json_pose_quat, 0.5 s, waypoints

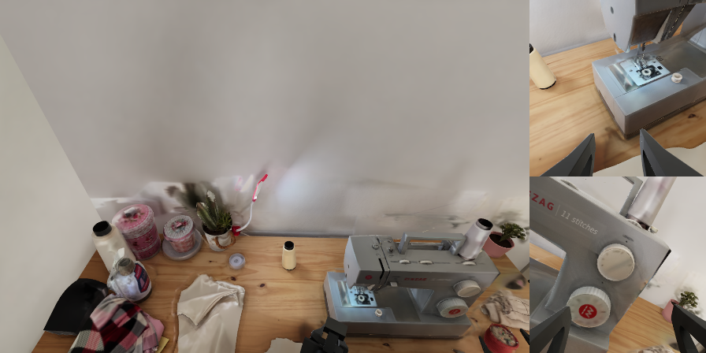R 395 -474 237, 100 2 1, 1 -87 49, 79. L 423 -103 187, 81 -41 -42, -45 -89 0, 35. Base. Camera 153 62 877, 79 0 -61, 1 -100 1
{"right": {"position": [0.395, -0.474, 0.237], "rotation": [0.173, 0.681, 0.182, 0.688], "gripper": 0.079}, "left": {"position": [0.423, -0.103, 0.187], "rotation": [0.124, 0.819, -0.198, 0.523], "gripper": 0.035}, "base": [0.000, 0.000, 0.000]}

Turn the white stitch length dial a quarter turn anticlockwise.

{"right": {"position": [0.378, -0.473, 0.237], "rotation": [0.146, 0.687, 0.170, 0.691], "gripper": 0.080}, "left": {"gripper": 0.036}}
